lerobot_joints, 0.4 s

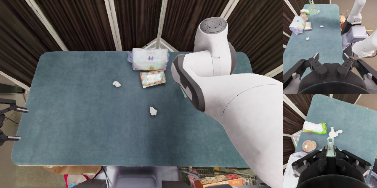R joints 35 14 -38 -118 -9 135 31, 601 -315 213, 8 -26 -96, -95 -31 0, 20. L joints 0 -28 36 -140 -14 99 78, 325 378 319, 1 -56 -83, -100 -3 0, 85. Camera 234 -36 850, 37 0 -93, 2 -100 0
{"right_j1.pos": 34.8, "right_j2.pos": 14.1, "right_j3.pos": -38.1, "right_j4.pos": -118.4, "right_j5.pos": -8.7, "right_j6.pos": 134.9, "right_j7.pos": 30.9, "right_grip.pos": 24, "left_j1.pos": -0.2, "left_j2.pos": -28.1, "left_j3.pos": 35.5, "left_j4.pos": -140.1, "left_j5.pos": -13.8, "left_j6.pos": 99.4, "left_j7.pos": 77.5, "left_grip.pos": 100}

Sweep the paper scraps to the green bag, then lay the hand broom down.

{"right_j1.pos": 33.2, "right_j2.pos": 13.9, "right_j3.pos": -36.7, "right_j4.pos": -117.6, "right_j5.pos": -7.1, "right_j6.pos": 132.9, "right_j7.pos": 30.3, "right_grip.pos": 0, "left_j1.pos": -0.2, "left_j2.pos": -28.1, "left_j3.pos": 35.5, "left_j4.pos": -140.1, "left_j5.pos": -13.8, "left_j6.pos": 99.4, "left_j7.pos": 77.5, "left_grip.pos": 100}
